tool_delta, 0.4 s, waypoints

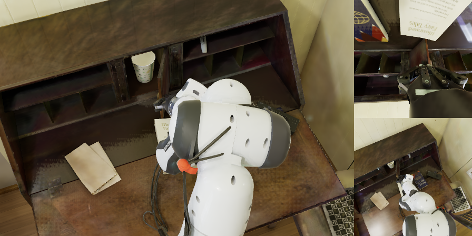R -48 1081 810, -30 64 71, -93 -4 -36, 0. Camera 1198, -1 83 56, 100 1 0

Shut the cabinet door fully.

R482540521504501499499
